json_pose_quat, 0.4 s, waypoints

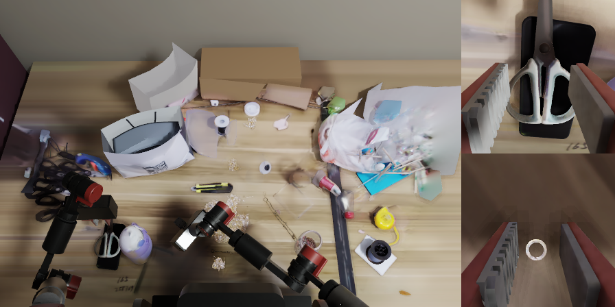R 378 176 17, 26 34 -90, 79 -61 0, 22. L 384 444 96, -7 1 -100, 3 -100 -1, 33. Camera -25 -7 1328, 48 1 -88, 0 -100 -1
{"right": {"position": [0.378, 0.176, 0.017], "rotation": [0.098, -0.876, -0.428, -0.199], "gripper": 0.022}, "left": {"position": [0.384, 0.444, 0.096], "rotation": [0.004, -0.999, -0.017, 0.036], "gripper": 0.033}}

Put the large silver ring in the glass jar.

{"right": {"position": [0.378, 0.176, 0.015], "gripper": 0.021}, "left": {"gripper": 0.034}}
